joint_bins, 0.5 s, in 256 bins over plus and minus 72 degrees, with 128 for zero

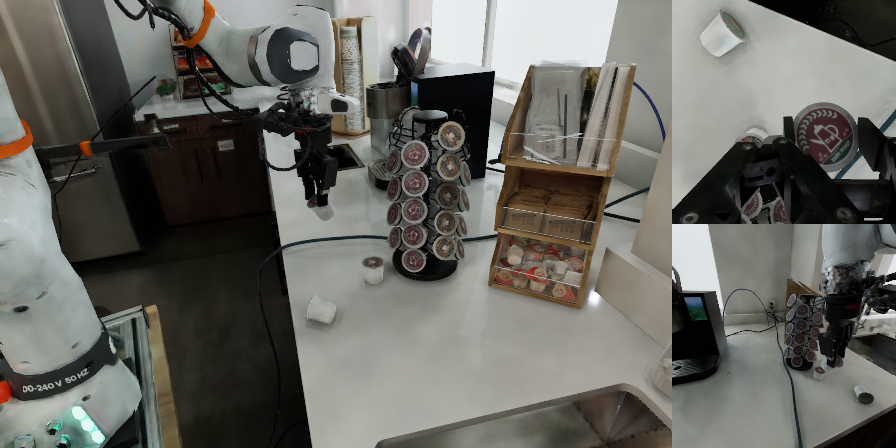R joints 5 3 17 -129 -6 124 20, 459 170 190, -12 -10 -99, -10 99 -9, 50. Camera 181 -559 551, 35 80 -48, 90 -44 -8

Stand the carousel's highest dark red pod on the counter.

131 151 129 144 127 113 123 76
